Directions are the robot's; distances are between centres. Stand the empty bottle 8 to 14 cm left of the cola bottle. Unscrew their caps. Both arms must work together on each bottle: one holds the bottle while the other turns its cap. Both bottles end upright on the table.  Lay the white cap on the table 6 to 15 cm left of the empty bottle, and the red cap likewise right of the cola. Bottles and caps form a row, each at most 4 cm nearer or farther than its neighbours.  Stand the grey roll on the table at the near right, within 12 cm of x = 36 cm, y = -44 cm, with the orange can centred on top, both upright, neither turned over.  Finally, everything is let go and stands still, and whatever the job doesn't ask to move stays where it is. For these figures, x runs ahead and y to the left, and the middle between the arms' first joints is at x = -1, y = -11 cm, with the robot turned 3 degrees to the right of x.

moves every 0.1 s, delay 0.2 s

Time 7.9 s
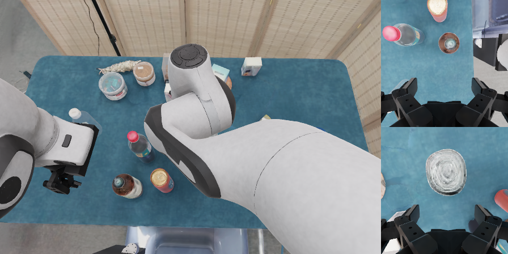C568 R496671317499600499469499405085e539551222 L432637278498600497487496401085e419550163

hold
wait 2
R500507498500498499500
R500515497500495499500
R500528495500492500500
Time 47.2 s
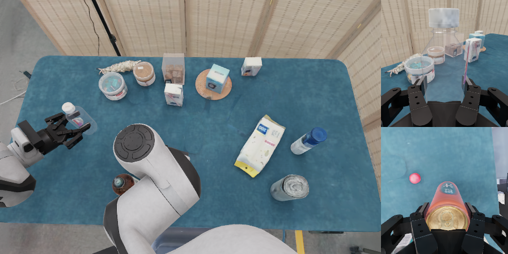C568 R473674278500600502476502403054e535545202 L402683329568526568571500429055e409563251

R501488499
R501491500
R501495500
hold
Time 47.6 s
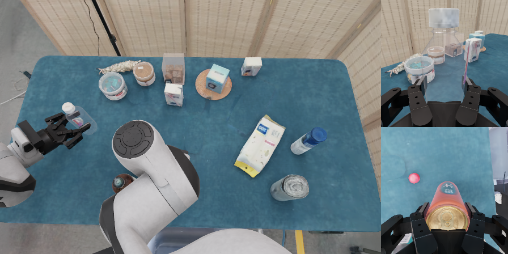C568 R473672278500600500477500403054e534544200 L402683329568526568571500429055e409563251

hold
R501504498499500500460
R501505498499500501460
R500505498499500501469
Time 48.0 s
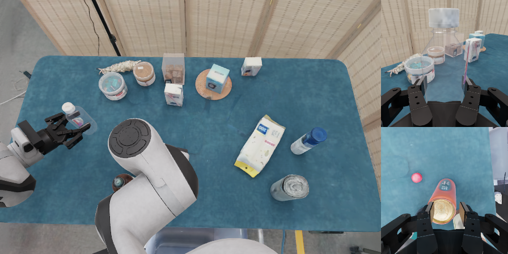C568 R473670278501600501477501403036e534544198 L402683329568526568571500429055e409563251

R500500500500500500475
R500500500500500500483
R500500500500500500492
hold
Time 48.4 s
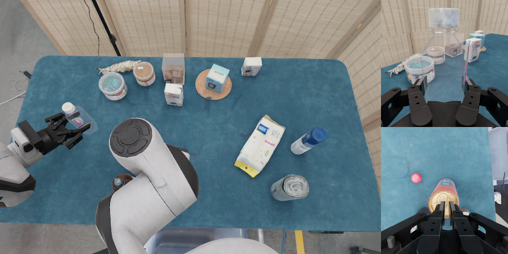C568 R473670278500600501477501403005e534544198 L402683329568526568571500429055e409563251

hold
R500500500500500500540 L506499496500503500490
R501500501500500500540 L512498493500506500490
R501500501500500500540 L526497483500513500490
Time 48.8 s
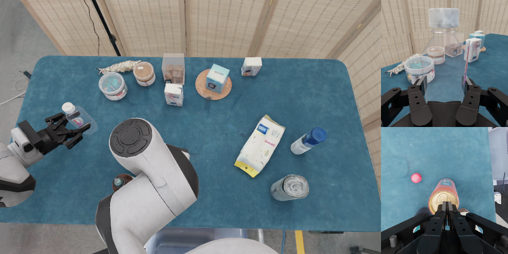C568 R473670278500600501477501403001e534544198 L402683329568526568571500429055e409563251

R501500502499500500540 L537495475501519500490
R501500502499500500540 L549495467501525500490
R501500502499499500540 L557495462502529500490
R501500503500499501540 L558500463503529501490
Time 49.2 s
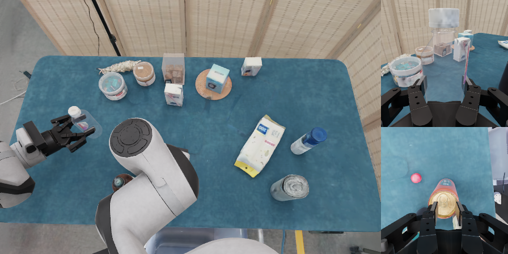C568 R474670278500600500477500403033e534544198 L409684325576527559562498421055e409563251

R500500503500500501540 L555504465503527501490
R500508502500500501532 L544512471503520501490
R499516502500500501524 L533520477503514500490
R498526501500500501515 L520524483503508500490
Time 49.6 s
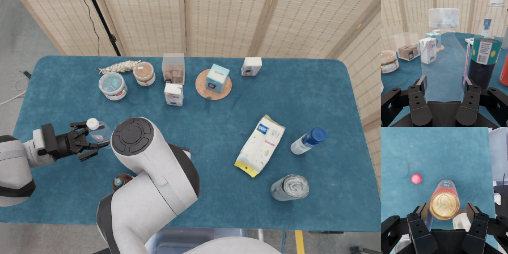C568 R474670279500600500478500403066e534544199 L425685314589526537539498408055e411563252

R498533502501500501507 L511526486502505500490
R498535503 L505521491502504500490
R497533502 L502516496503502500490
R496526501 L501508499503502500490
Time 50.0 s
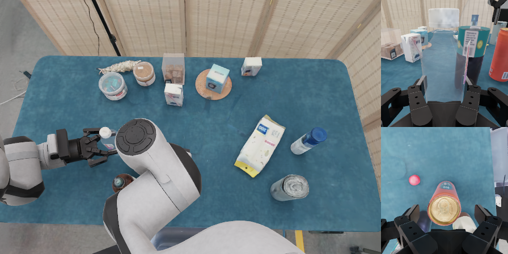C568 R475675279501600499478499402085e535545203 L431691310592527529531497405055e413566256

R495520501 L500505500503501500490
R494512500 L500505500
R494507500 L500505499
R494504500503500500500 L500505499
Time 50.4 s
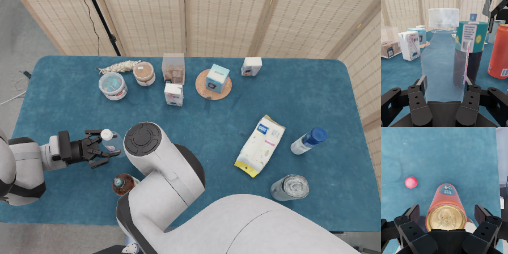C568 R475682279500600497478497402085e537547211 L432693309592526529530498405055e413568258

R495503501503500500500 L500505499
R495503501503501500460 L500505499
R496503501502501501460 L500505500
R497503500501501501460 L500505500
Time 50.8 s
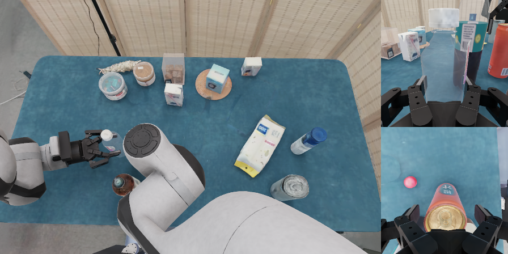C568 R475682279500600498478498402085e537547212 L432693309592526529530499405055e412569258

R500503500501500500460 L500505500
R501502500500500500460 L500505500
R501501499500500500460 L500505500
R502501499500500500460 L500505500
